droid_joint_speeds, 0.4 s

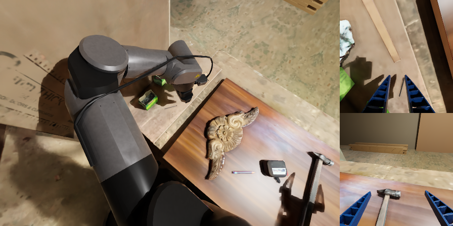R joints 6 -10 -31 -119 114 -53 42, 432 -322 168, 92 24 -30, 25 -97 0, 101. L joints -59 86 -77 -96 -88 -56 -90, 341 398 59, 5 -2 -100, -40 -91 -1, 28. Camera 86 258 726, 23 18 -96, 64 -77 0

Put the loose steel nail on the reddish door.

[0.00, 0.00, 0.00, 0.00, 0.00, 0.00, 0.00, 0.00, 0.06, 0.12, -0.04, -0.19, -0.06, 0.04, 0.15, 0.73]
